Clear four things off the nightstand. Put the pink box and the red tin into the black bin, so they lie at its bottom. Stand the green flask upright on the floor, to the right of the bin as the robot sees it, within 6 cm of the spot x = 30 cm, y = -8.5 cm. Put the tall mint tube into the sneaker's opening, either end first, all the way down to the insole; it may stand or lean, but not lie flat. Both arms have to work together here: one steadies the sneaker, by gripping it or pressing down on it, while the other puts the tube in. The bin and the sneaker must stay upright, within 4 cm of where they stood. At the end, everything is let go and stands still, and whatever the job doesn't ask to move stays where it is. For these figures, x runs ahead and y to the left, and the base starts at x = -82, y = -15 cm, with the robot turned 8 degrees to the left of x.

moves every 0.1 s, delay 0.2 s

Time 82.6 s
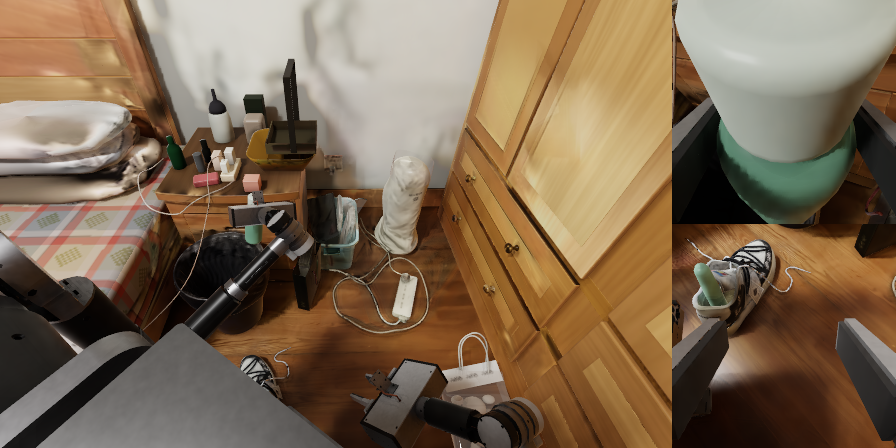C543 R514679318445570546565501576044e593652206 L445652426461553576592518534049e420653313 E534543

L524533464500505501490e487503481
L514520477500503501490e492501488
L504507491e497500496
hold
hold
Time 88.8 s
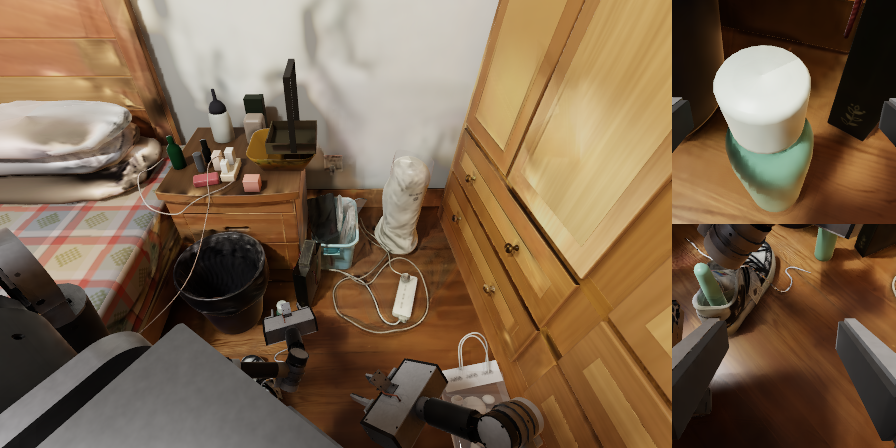C543 R514679318445570546565501576044e593652206 L459733402475554580595500530078e404653312 E534543

L501445495
L501468498
L500493500
hold
hold
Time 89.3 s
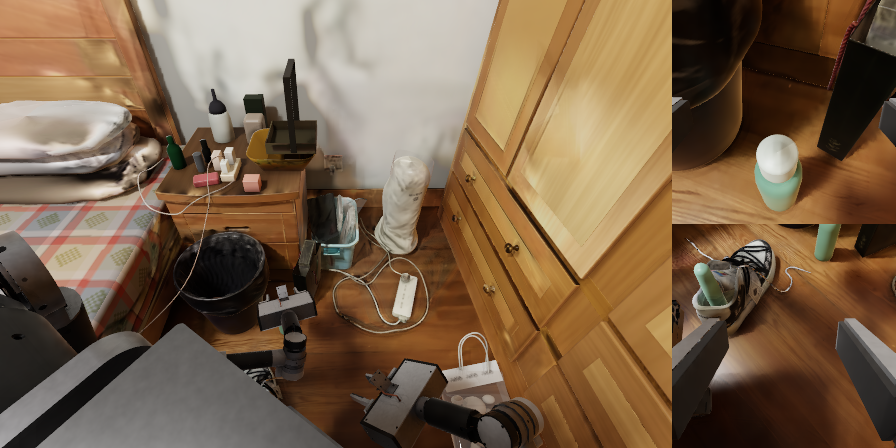C543 R514679318445570546565501576044e593652206 L460710399475554580595500530078e396652310 E534543

hold
L501477501500500500491
L502454503500500500491
L496448508
L490449513
L484451516498494495500
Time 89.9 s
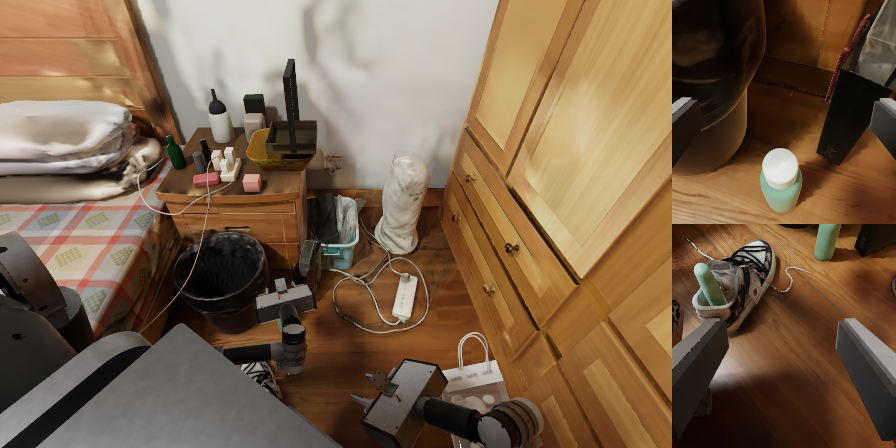C543 R514679318445570546565501576044e593652206 L459699400475555580595501530070e395651311 E534543

L481453518495488490500
L479454520495485488500
L478455521495485488500
L477456522495486488500
L476456523495486488500
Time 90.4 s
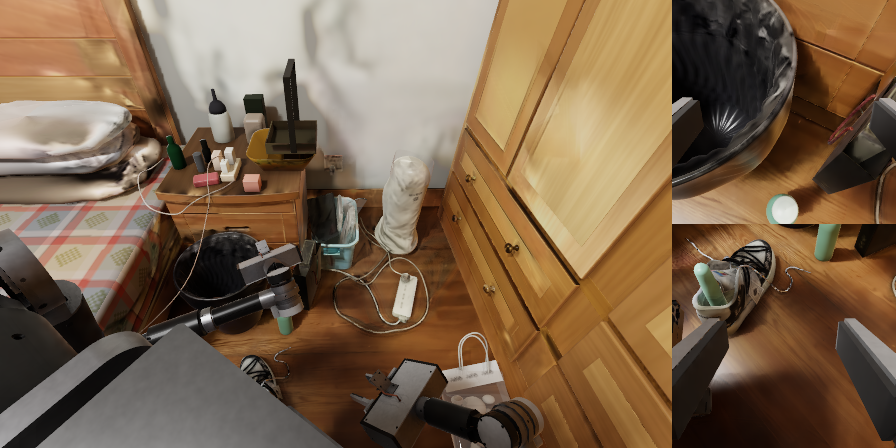C543 R514679318445570546565501576044e593652206 L448674409469564571588492546069e395649318 E534543

L475457523495485488500
L474458524495485488500
L473459525495485488500
L473458526496485488500e528485533
L472459526496485488500e527480536
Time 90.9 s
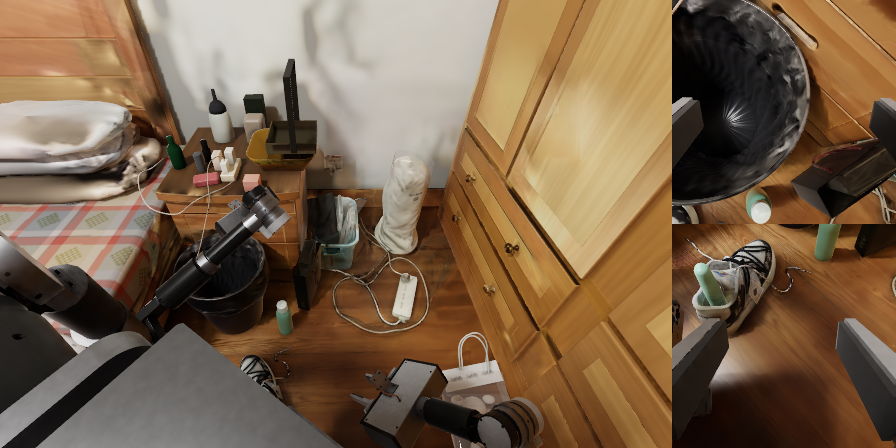C543 R514679318445570546565501576044e593652206 L435653420467578554569481570069e405645332 E534543

L472461525495485487500
L471461525495486488500
L470460526495485488500
L470460526495485488500
L469461526495485488500
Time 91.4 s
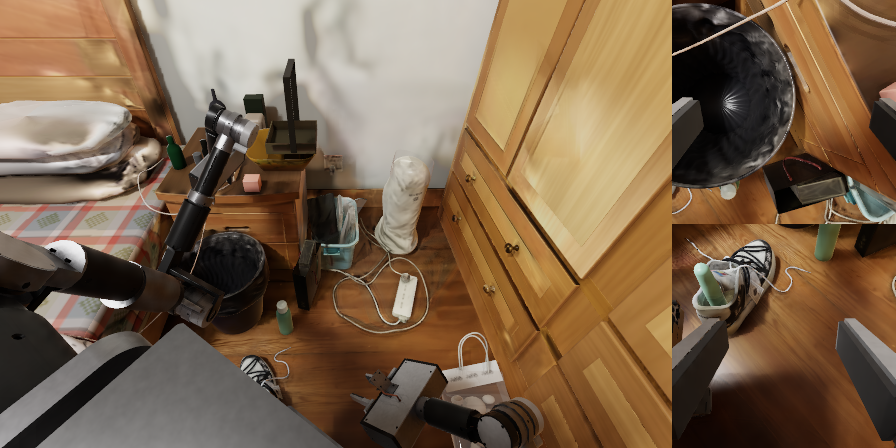C543 R514679318445570546565501576044e593652206 L421634432474589536543477587069e416632351 E534543

L468462526495485488500
L469462526495485488500
L469462526495486488500
L468462525494486488500
L468462525494485488500
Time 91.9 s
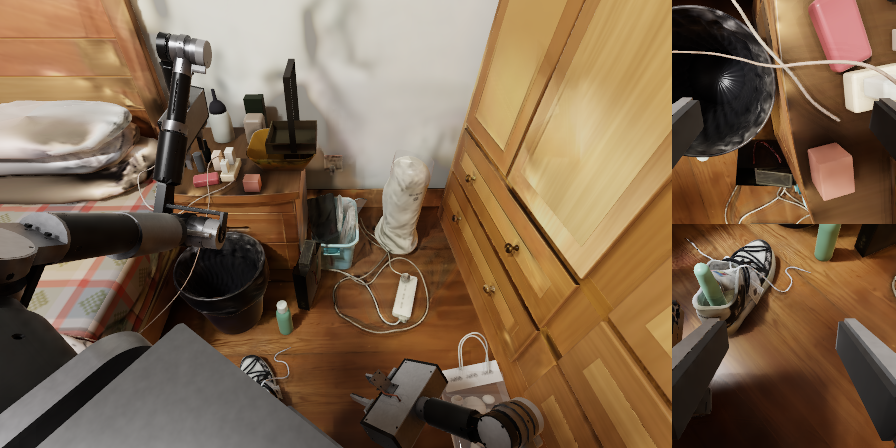C543 R514679318445570546565501576044e593652206 L405615446487597521513481597069e417608371 E534543

L468462526495485488500
L481477514497492493500
L494491503
hold
hold
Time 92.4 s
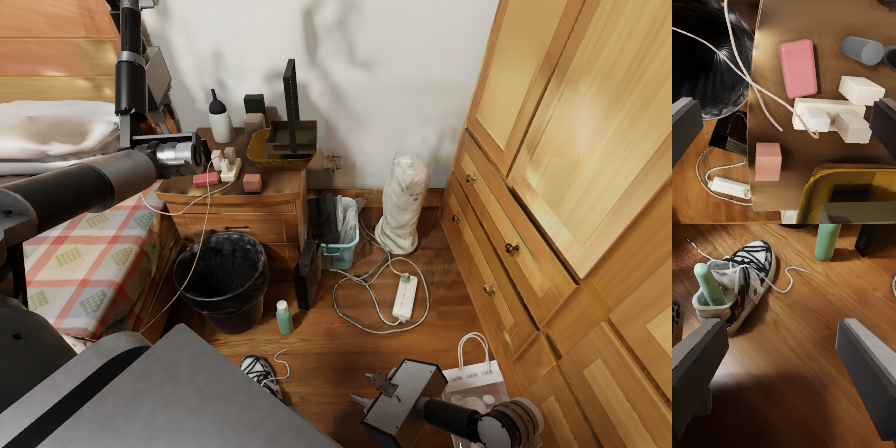C543 R514679318445570546565501576044e593652206 L391599456500599511489489599069e410581382 E534543

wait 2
L501511506500499499500e498503499
L503540518498496497500e493508497
L505573526496493493500e487512495
L506592522494490491500e485514494
L503587512494488491500e485512494
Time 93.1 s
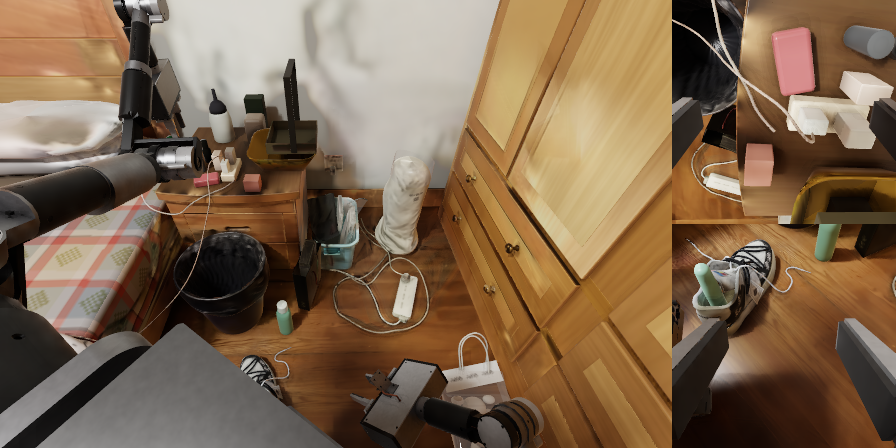C543 R514679318445570546565501576044e593652206 L394611463504599510486491599069e409583382 E534543

L500559503496490494500e490508496
L498524499498496498500e496503498
L499505499
hold
hold
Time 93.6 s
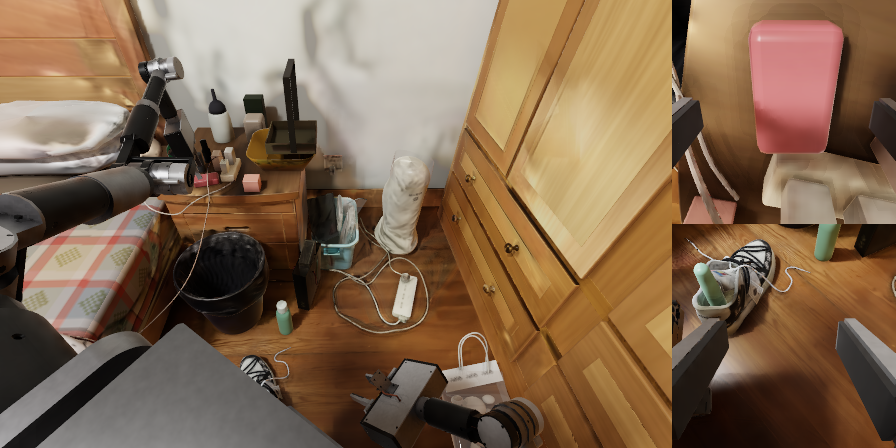C543 R514679318445570546565501576044e593652206 L395642467514599504471500596069e404588380 E534543

hold
L498504502
L496510503499500499500
L496507502
L499507501
L502512500
L502514500
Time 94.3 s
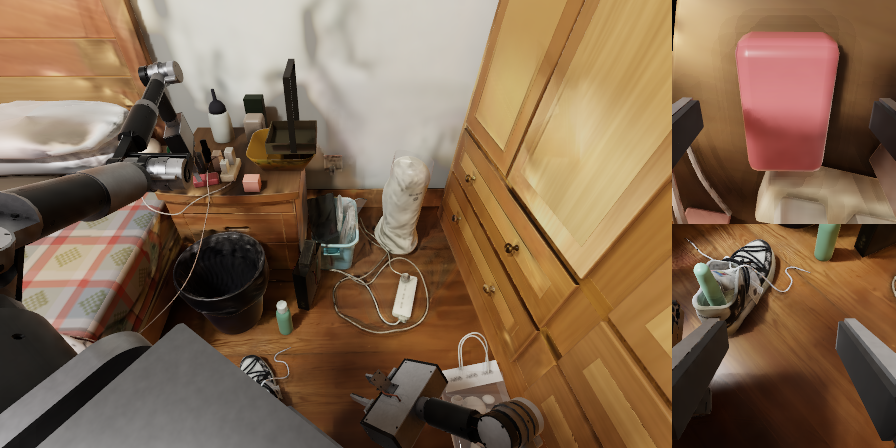C543 R514679318445570546565501576044e593652206 L394645468515599503471501596069e403586380 E534543

L502514500
L502513500
L501509500
L501506500
L501502500500500500460e496503498
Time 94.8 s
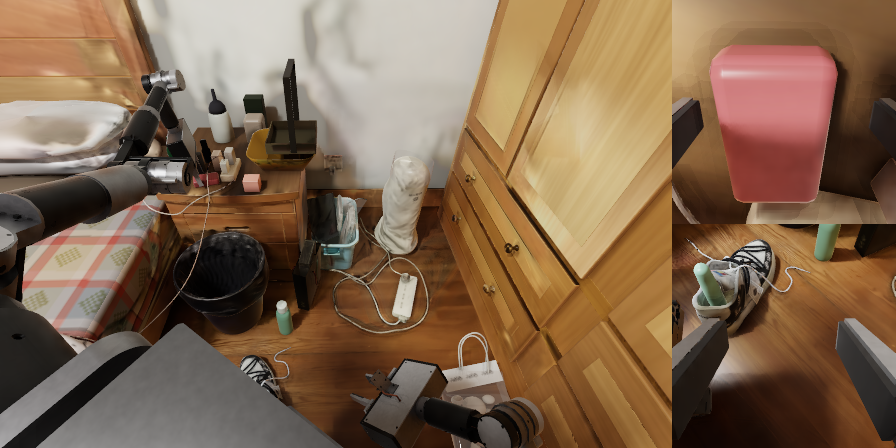C543 R514679318445570546565501576044e593652206 L393650469514599504470500595069e403588380 E534543

L500500499500500500460e495502498
L498500499500500500460
L500501500500500500460
L499500500500500500460
L495482500
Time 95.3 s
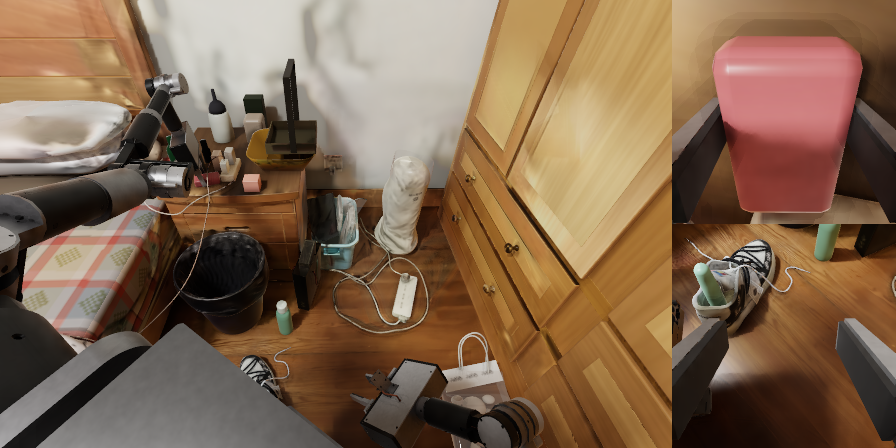C543 R514679318445570546565501576044e593652206 L396652469515599504471501596045e402588379 E534543

L490465500
L488457502
L488457502
L492465495504505504490
L497473488507511507490
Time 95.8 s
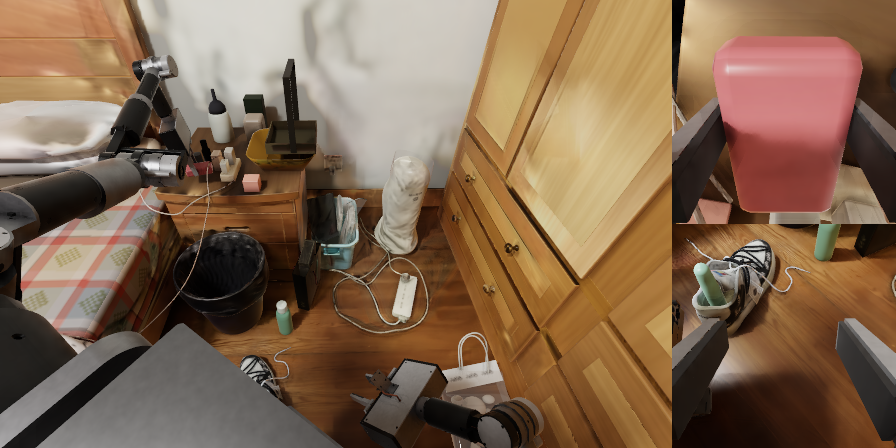C543 R514679318445570546565501576044e593652206 L392639468515599503471501596045e400585380 E534543

L499483483508513508490
L500483481508514508490
L499484479508514508490e489532483
L499484479508513508490e487528483
L499492487504507505490
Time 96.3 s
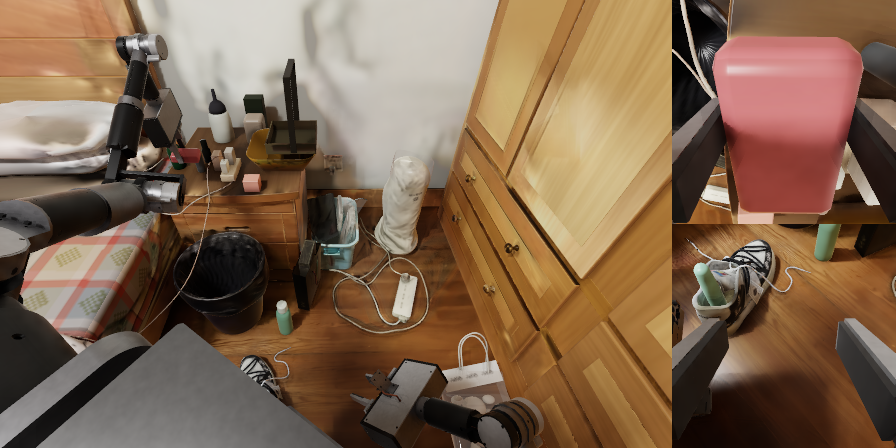C543 R514679318445570546565501576044e593652206 L389625461504599515492486599045e398596375 E534543

L499499497
hold
hold
L506508495499501500490e503507497
L521529479496502501490e510525488
L536553457491504501490e516545476
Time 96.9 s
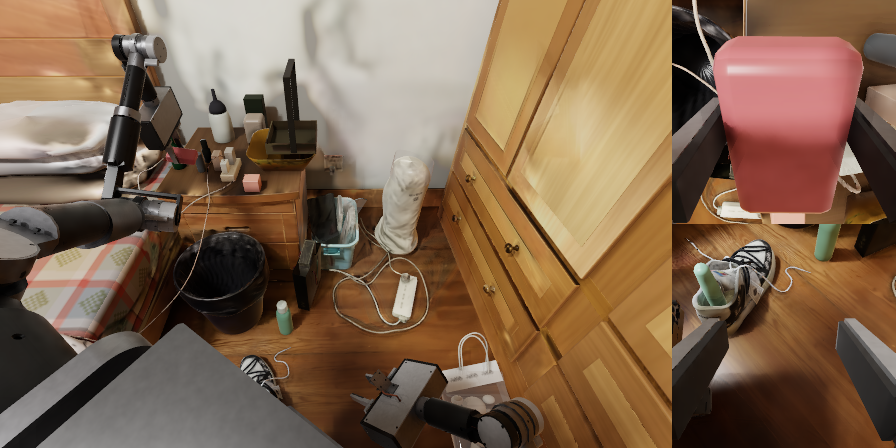C543 R514679318445570546565501576044e593652206 L389622456500598519503481598045e396605370 E534543

L545573434487505501490e521560461
L543579416486504501490e521567447
L535576405485502500490e518564436
L525565405486500500490e513554434
L515547419489499500490e509540442
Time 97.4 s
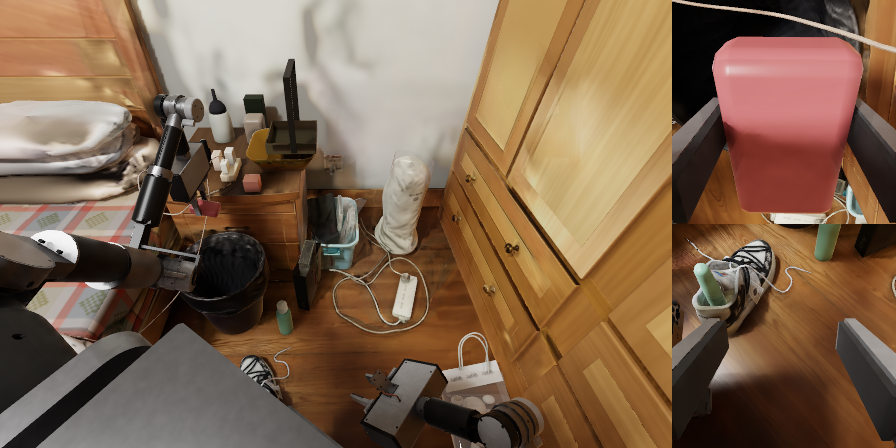C543 R514679318445570546565501576044e593652206 L408653425499600500509500600045e403628354 E534543

L507527448493500500490e505523462
L503510479e501508485
L501502496
hold
hold
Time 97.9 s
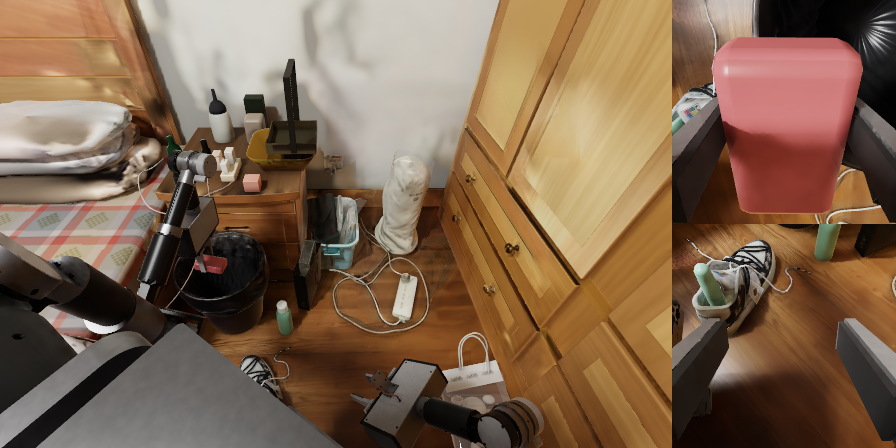C543 R514679318445570546565501576044e593652206 L414671396499599485508515599045e407644332 E534543

hold
L500502502e500500500
L501508507501499499490e501500499
L502516513502499499490e501501498
L504524518503498499490e501501497
L504532522504498499490e501502496
L504538525505498498490e502502495
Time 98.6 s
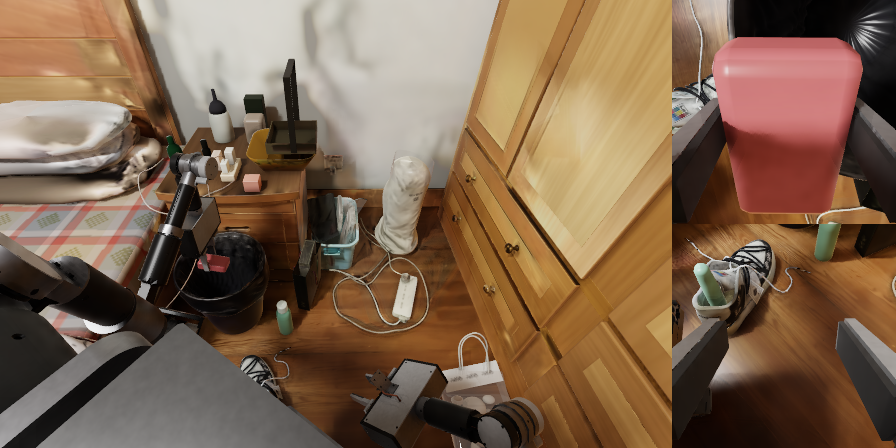C543 R514679318445570546565501576044e593652206 L414675401501599489507511599045e408644332 E534543

L503544527506498498490e503503495
L502549527506498499490e503503494
L501553525506498500490e502503494
L500556523506498500490e502503494
L498557520507499500490e503503493
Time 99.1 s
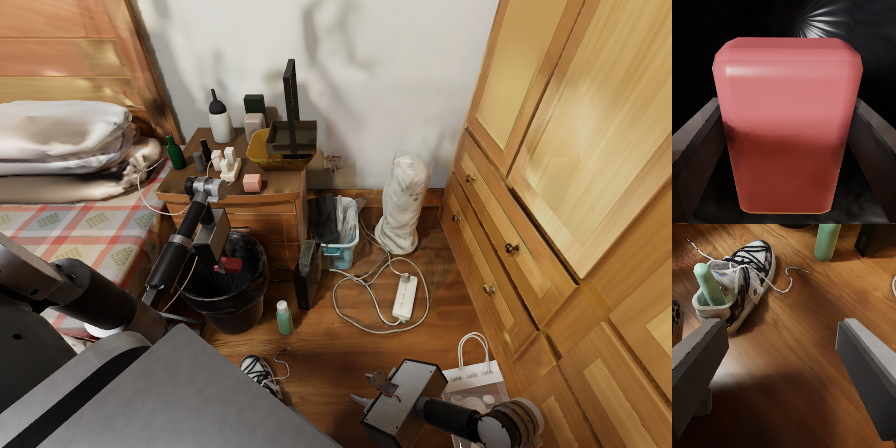C543 R514679318445570546565501576044e593652206 L416698416503600501502499600045e408646330 E534543

L497556517507499500490e503503493
L496555512506499501490e503503493
L495553509507500501490e503503493
L496550504506500501490e503503493
L496544501505500501490e502502494
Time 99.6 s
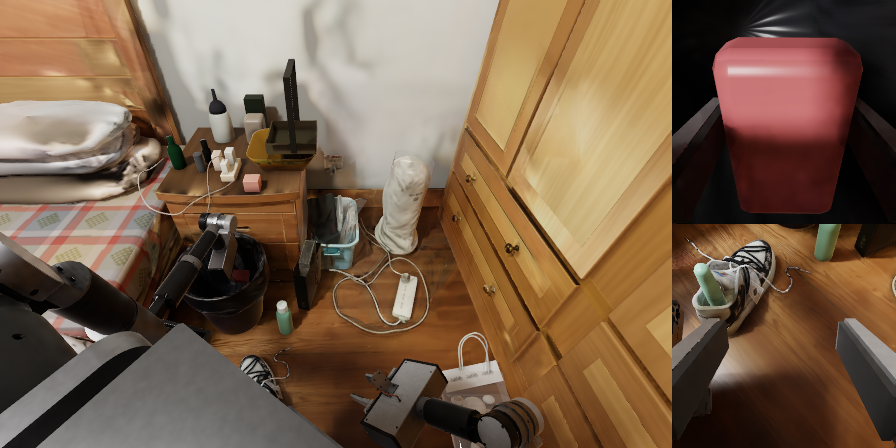C543 R514679318445570546565501576044e593652206 L414727427503599516500484599045e410647327 E534543

L496539500505501501490e502502495
L496533498505501501490e502502495
L497526496504501501490e501502495
L498519496e501501497
L499511498e501500500
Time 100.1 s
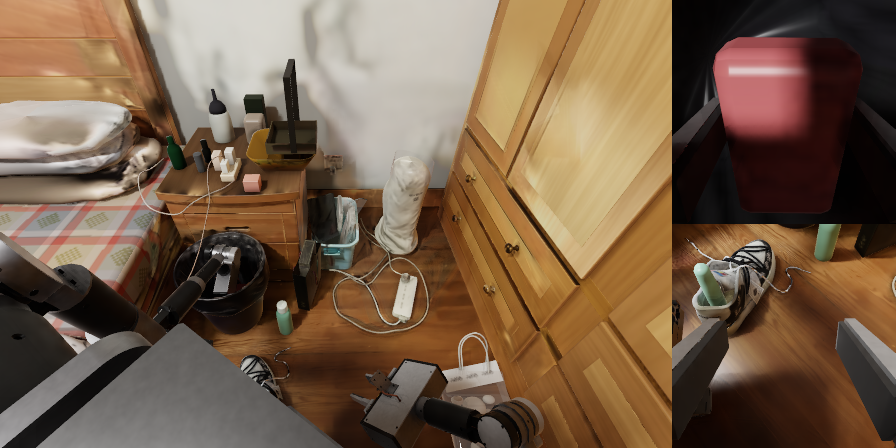C543 R514679318445570546565501576044e593652206 L412748428501596526501474596045e411648324 E534543

L500504499e500500499
hold
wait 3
L500505502501500500490
L500511505
L501513504
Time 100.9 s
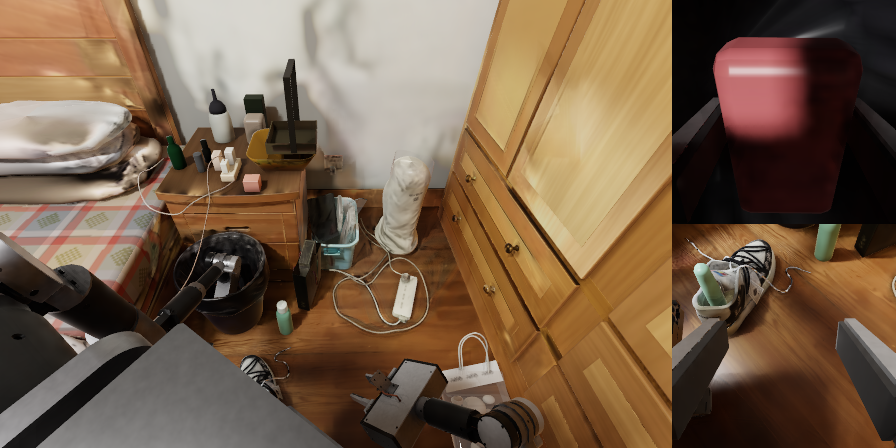C543 R514679318445570546565501576044e593652206 L412754427501596527502473596045e411648324 E534543

L501512505
L500512505
L500508504
L501504503
L500504502
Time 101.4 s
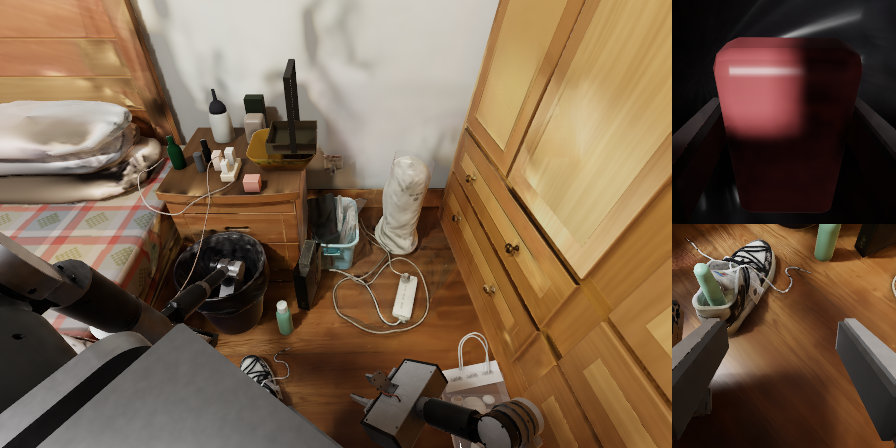C543 R514679318445570546565501576044e593652206 L413761428501596527502473596045e413647329 E534543

L500503501501500500514
L500501500501500500511
L500500500500500500506
hold
hold
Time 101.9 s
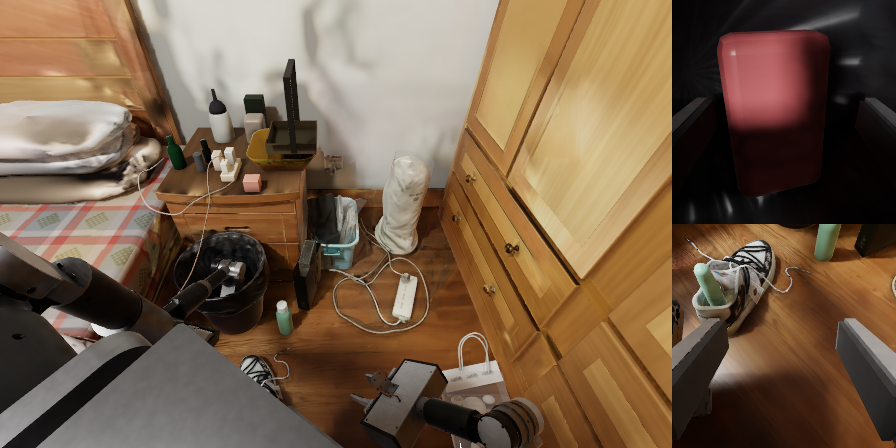C543 R514679318445570546565501576044e593652206 L413762430501596528502472596057e413646330 E534543

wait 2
L500477497
L500454494499500500500
L499447490495500500500
L500448486490500500500
L500446489490500500500
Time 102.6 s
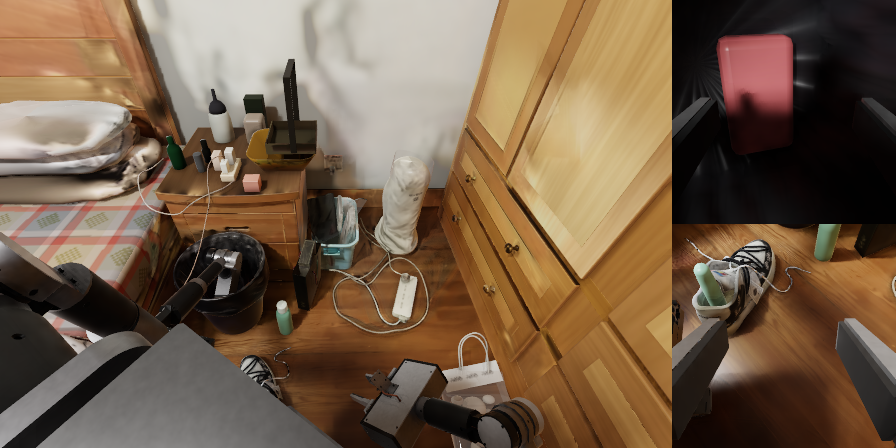C543 R514679318445570546565501576044e593652206 L412749429500597526502474597055e411648325 E534543

L500446490490500500500
L500446492490500500517
L501445494490500500517
L500446496494500500500
L500445498
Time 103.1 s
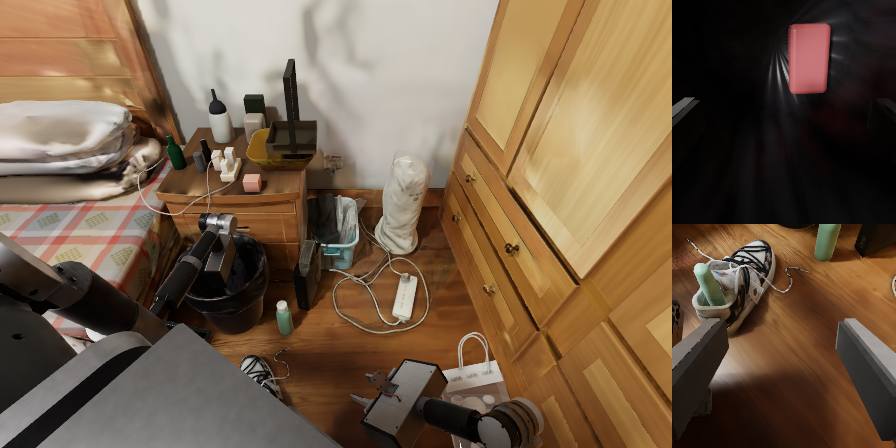C543 R514679318445570546565501576044e593652206 L413722420500600504502496600070e410647327 E534543

L500446498
L500445499
L500445501
L500445501
L502456504500508500500
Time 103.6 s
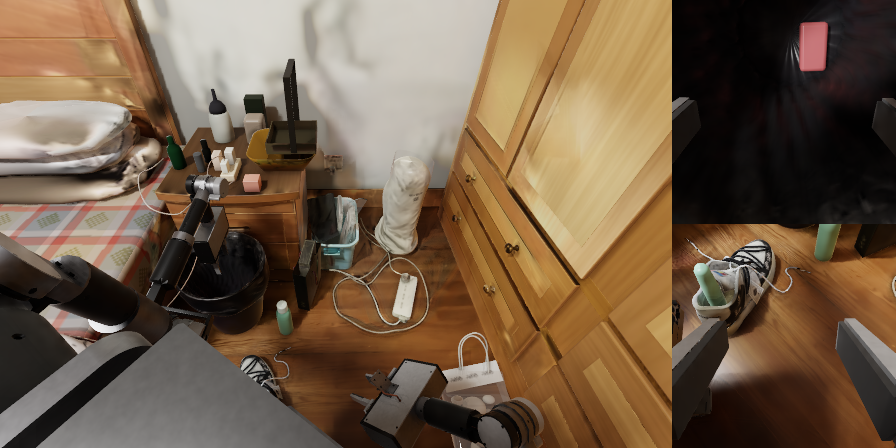C543 R514679318445570546565501576044e593652206 L413693418500600500503500600072e410644333 E534543

L503466507500516500500
L504471510501518500500
L506472512501518500500
L507473513500518500500
L508474515500518500500
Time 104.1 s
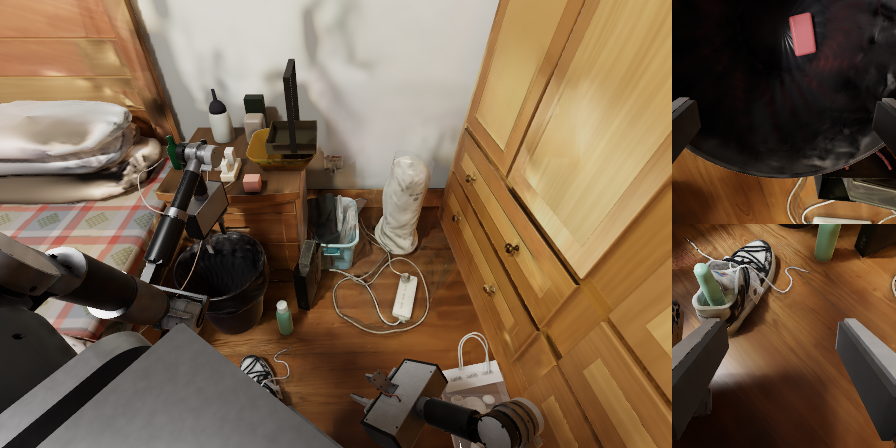C543 R514679318445570546565501576044e593652206 L414673420501600500525500597072e407638342 E534543

L508474516501518501500
L508475517501518501500
L509476517500518500500
L509475517500518500500
L510475518501518500500
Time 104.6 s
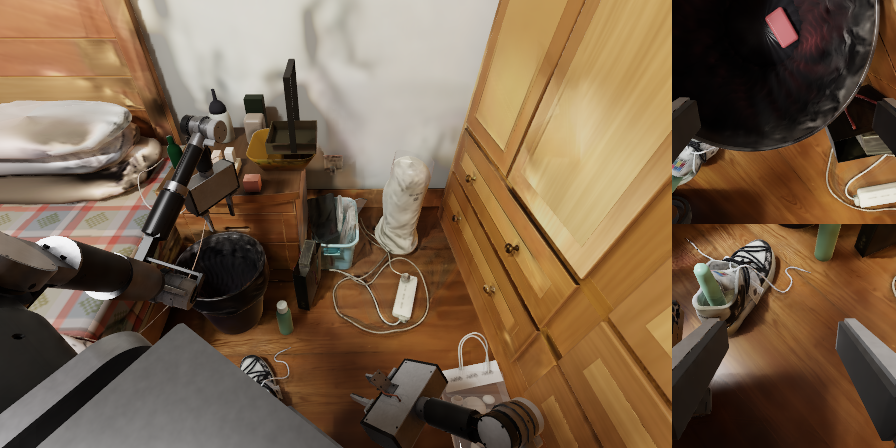C543 R514679318445570546565501576044e593652206 L419659428501600500557499582072e404629353 E534543

L510477518501518500500
L510477518500518501500
L510477518500517501500
L510477518500517500500
L510477519500518500500
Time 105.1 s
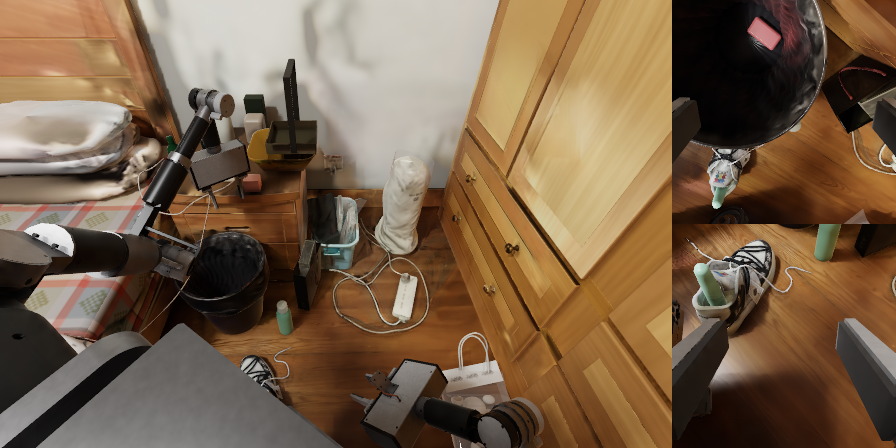C543 R514679318445570546565501576044e593652206 L425648437501600500582499558072e403618364 E534543

L510477519501518500500
L510477519501518500500
L511478519500518501500
L511478519500518501500
L511478518500517500500
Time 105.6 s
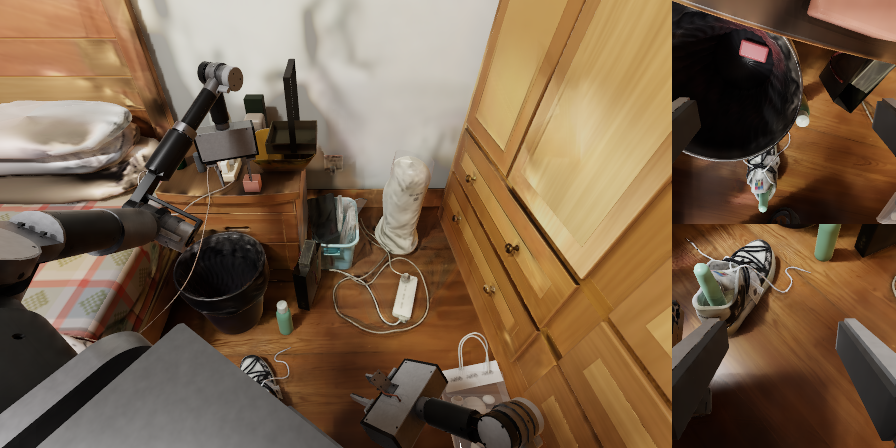C543 R514679318445570546565501576044e593652206 L431636446501600500596499526072e404604373 E534543

L511478519500517500500
L506486512500510500500
L501495503
hold
hold
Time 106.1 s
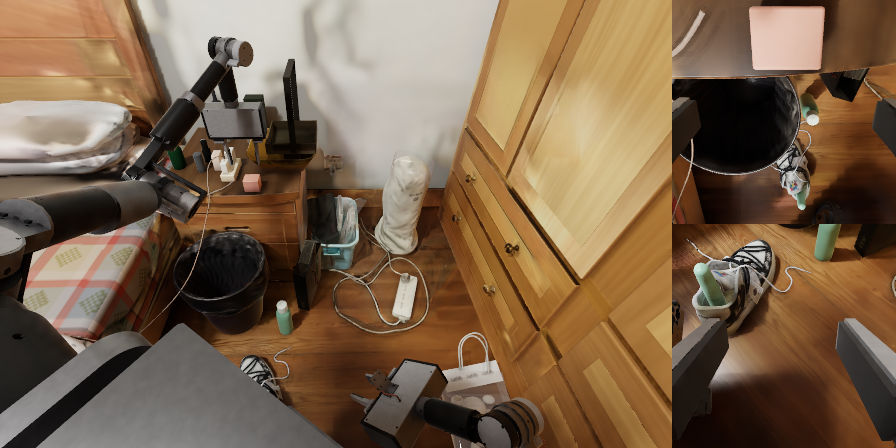C543 R514679318445570546565501576044e593652206 L436627455501600501600499500072e407591380 E534543

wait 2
L502510507e496495501
L503532518e489486504
L498538517e487484504
L494519507e493491502
L496503501
hold
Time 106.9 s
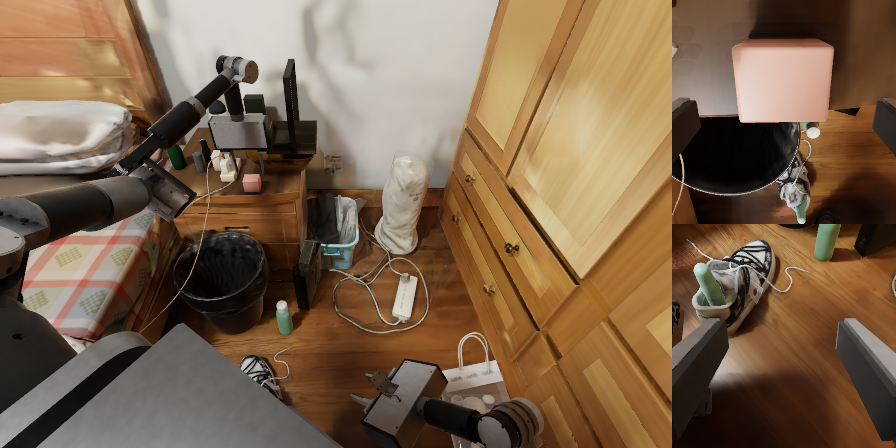C543 R514679318445570546565501576044e593652206 L436639460501600500600499500072e404588381 E534543

hold
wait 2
L501504502499499500500
L503508502
L502511501
L501514500
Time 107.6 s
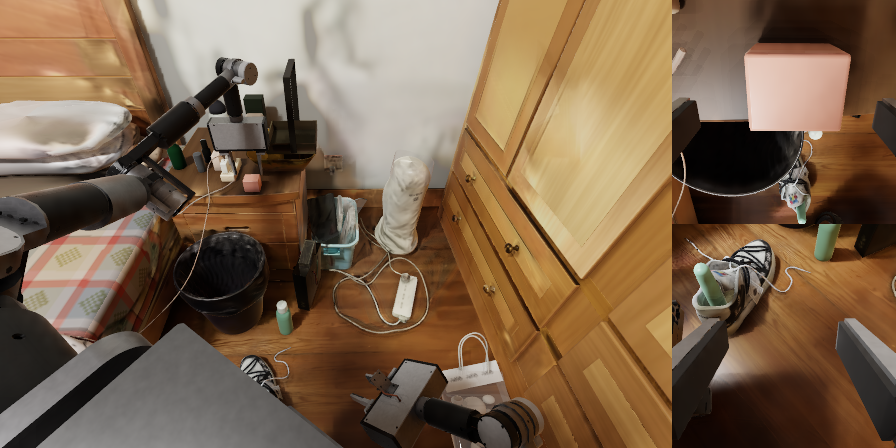C543 R514679318445570546565501576044e593652206 L435640460500600499600500502072e403587381 E534543

L500514500
L500514499
L500513499
L500510500
L500506500
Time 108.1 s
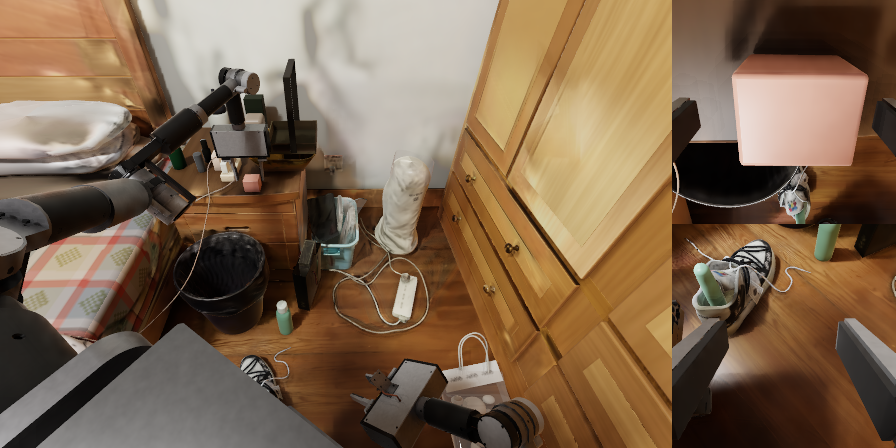C543 R514679318445570546565501576044e593652206 L435646461501600500600499502072e404589380 E534543

L500503499500500500460
L500500500500500500460
L500500500500500500460
L501500500500500500460
L500500500500500500460
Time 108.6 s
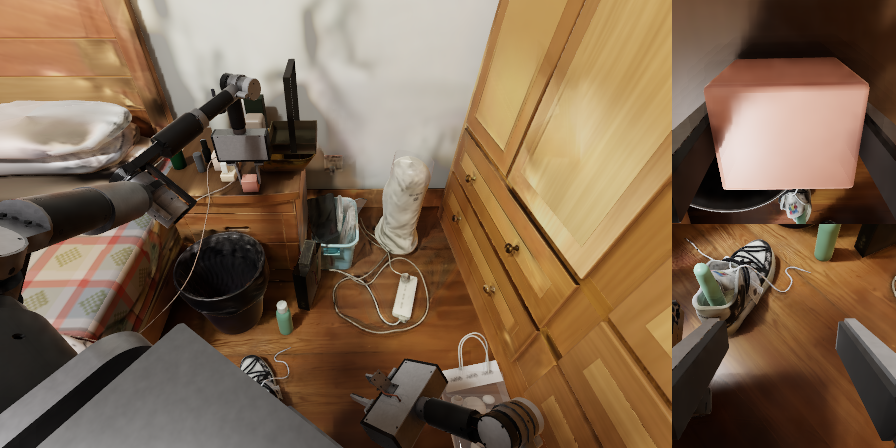C543 R514679318445570546565501576044e593652206 L435649461500600499600500502048e404590380 E534543

L500482500
L500465500
L500462494504493499490
L499467485508486499490
L497474480509486499490
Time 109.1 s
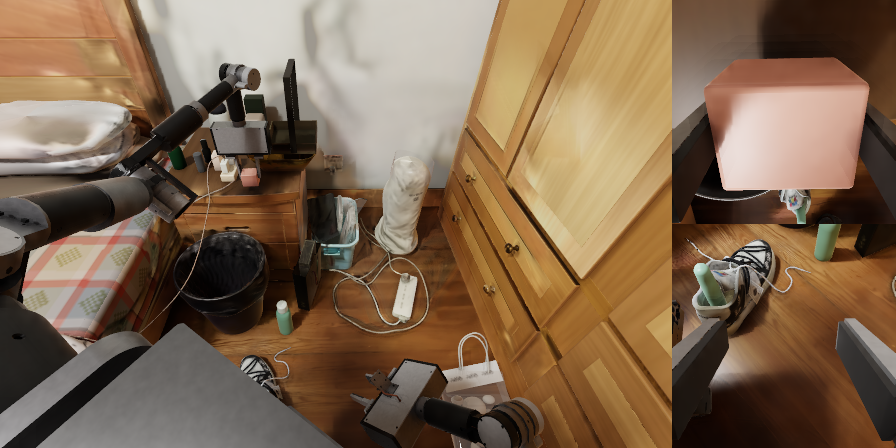C543 R514679318445570546565501576044e593652206 L436640460501600500600499504048e403589380 E534543

L494478476509486499490
L495479474509485499490
L495479473509485499490
L497488485505492499490
L499498496
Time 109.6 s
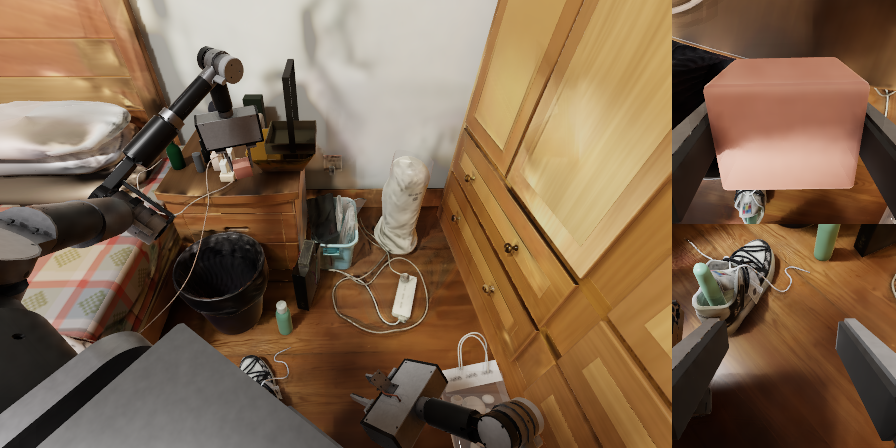C543 R514679318445570546565501576044e593652206 L434626448501599516595494532048e392598374 E534543

hold
hold
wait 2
L500501500500501500490e500500500
L500505499499504501490e499501499
L499510497498507501490e499503498
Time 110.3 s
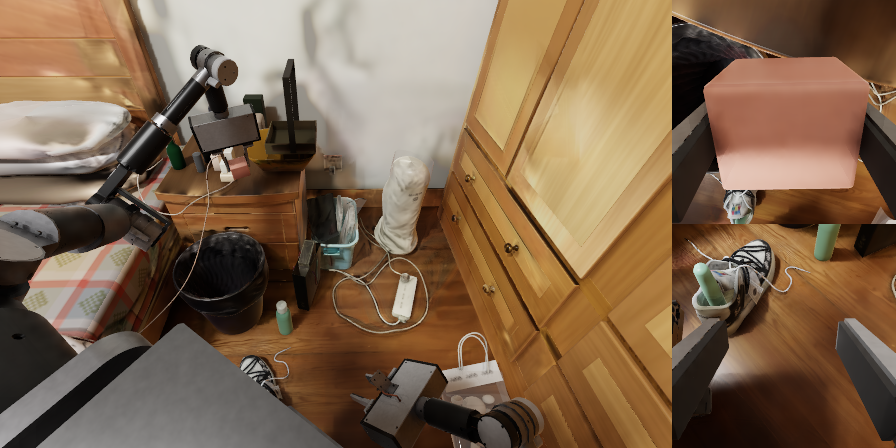C543 R514679318445570546565501576044e593652206 L434625445500598519593493535048e390600372 E534543

L498515496498510502490e498506496
L499520494497513503490e497508495
L499524492496515503490e497509494
L498528490496517503490e496511492
L497531488495519503490e495512490
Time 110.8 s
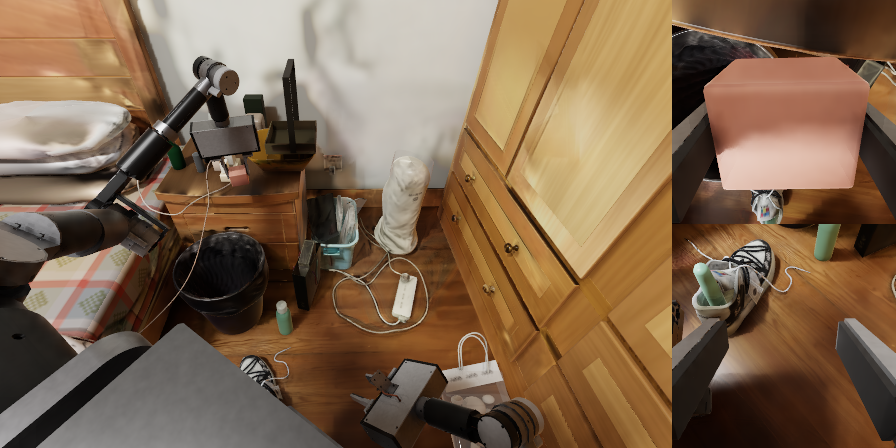C543 R514679318445570546565501576044e593652206 L433632444500599515598498518048e389603370 E534543

L496533487494521503490e495513490
L495535486494523502490e494513489
L495537484494524502490e493514487
L493537482494523502490e493514487
L493537481494524501490e492513486
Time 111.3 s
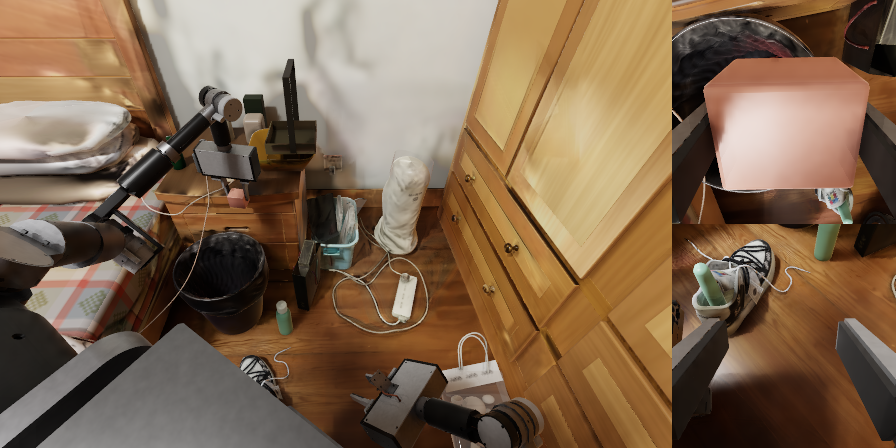C543 R514679318445570546565501576044e593652206 L430648437499600507597503478048e386609365 E534543

L493537480494524501490e492513486
L492537479494523501490e493512486
L491535479493523500490e493512486
L491532479493522499490e493510487
L491531479494520499490e492510487
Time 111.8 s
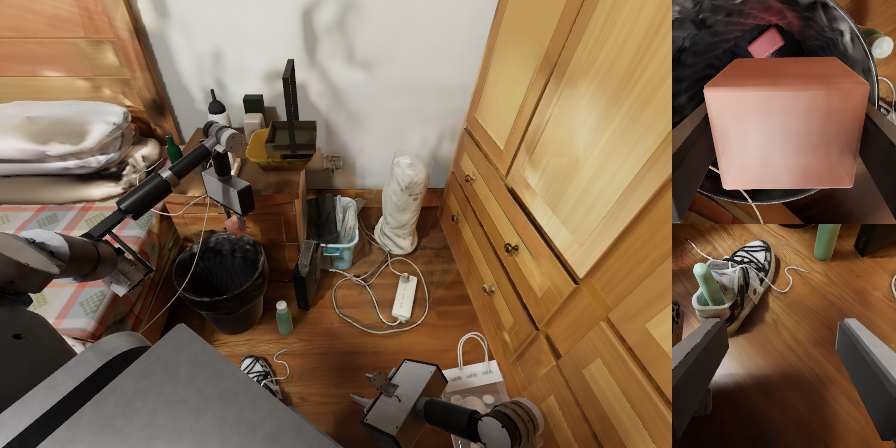C543 R514679318445570546565501576044e593652206 L426668428497600496577500437048e382616358 E534543

L491528480495519499490e492509487
L492525481495518498490e493508488
L492522483496515498490e494507489
L493519485497513499490e495506491
L495515488497510499490e496504493
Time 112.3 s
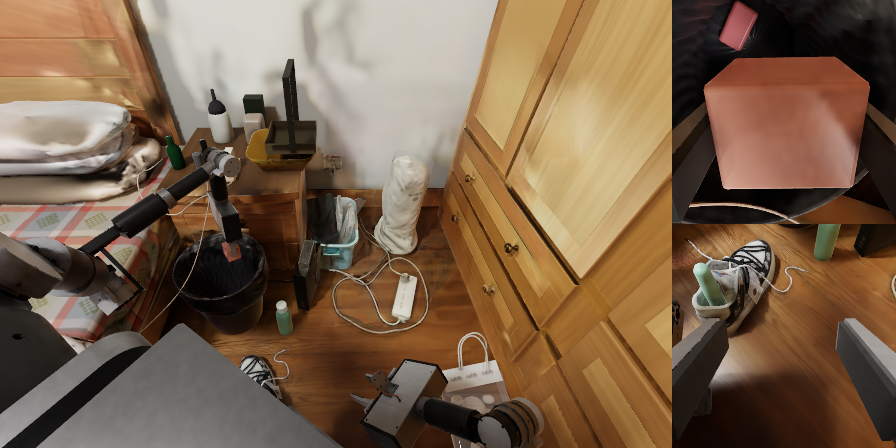C543 R514679318445570546565501576044e593652206 L422682418497599487549490413048e379620352 E534543

L496510491497507499490e498502496
L498506495499504499490e499501497
L499502498e499501498
hold
hold
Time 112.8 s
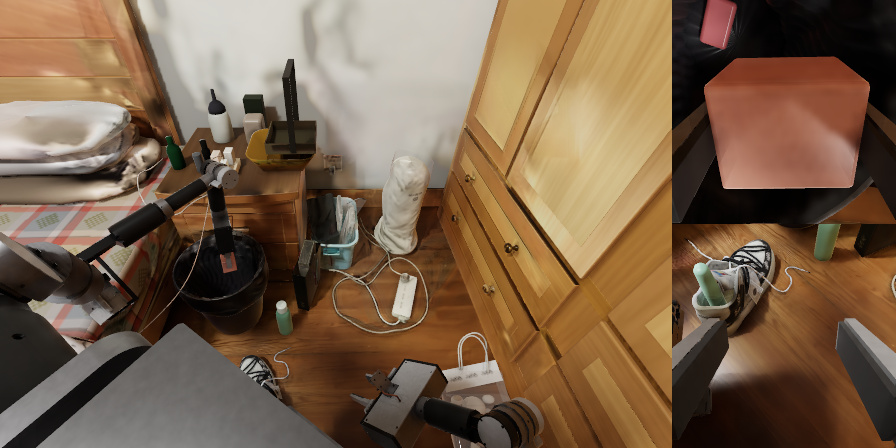C543 R514679318445570546565501576044e593652206 L420688413497599484537486408048e377622349 E534543

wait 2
L501505501e502500501
L502519505500502498490e505502501
L502537508500504497490e508505500
L501552509500505496490e511508499
L499564508501506496490e513510497
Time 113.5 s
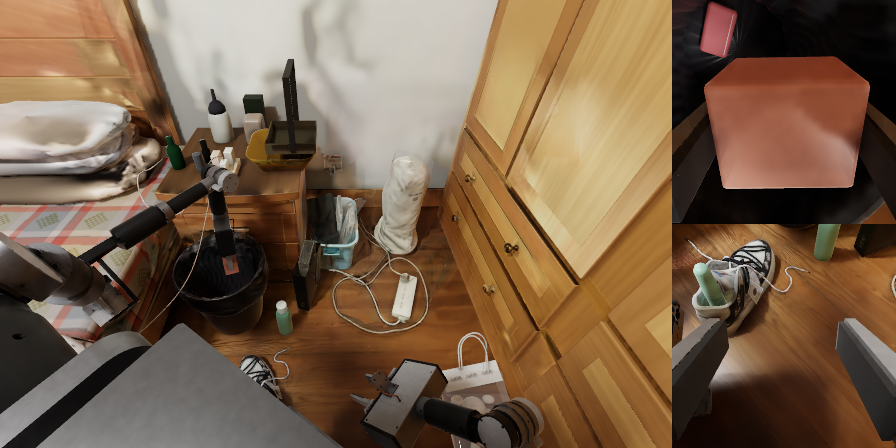C543 R514679318445570546565501576044e593652206 L420694414499599484534486407048e378623349 E534543

L494570507502506497490e514511497
L489572502503507498490e514511496
L486569498504509499490e514510496
L483563495503509501490e514509497
L483552493502507502490e513508498
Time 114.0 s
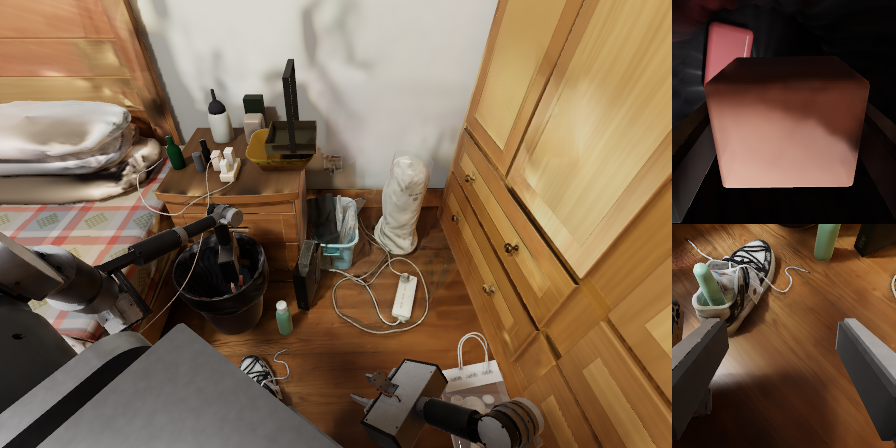C543 R514679318445570546565501576044e593652206 L418729419504599490521489403048e385628348 E534543

L486538493502506501490e509506497
L491522495502504501490e504504497
L496508497e501501499
hold
hold
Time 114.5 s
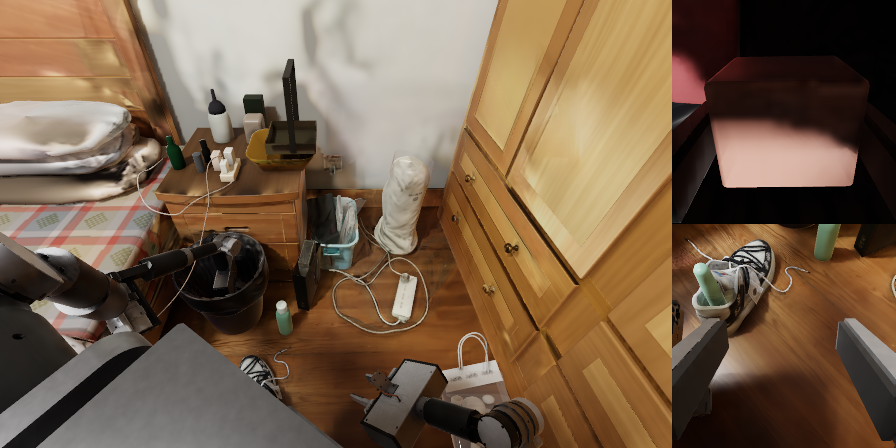C543 R514679318445570546565501576044e593652206 L410750417500600494510494401048e390632346 E534543

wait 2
L500506500
L499512499
L500513498
L500513498
L501513498
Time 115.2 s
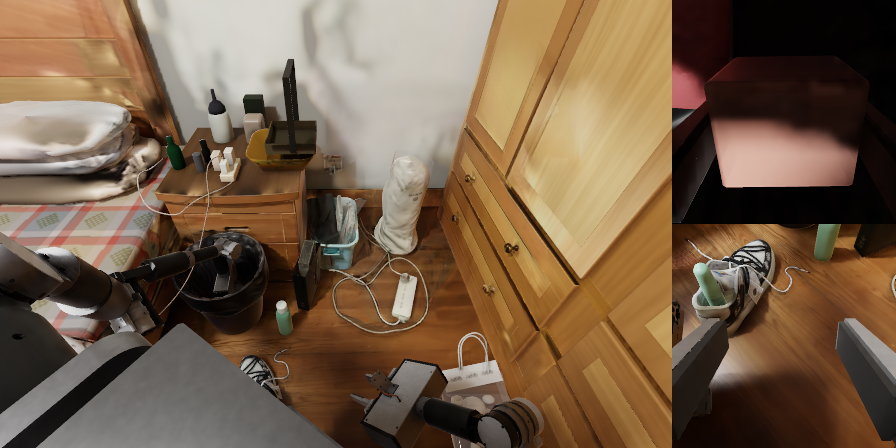C543 R514679318445570546565501576044e593652206 L410754416500600494510494401048e391632347 E534543

L501508499
L501504499
L500504499
L500503499499500499514
L501501500499500499511
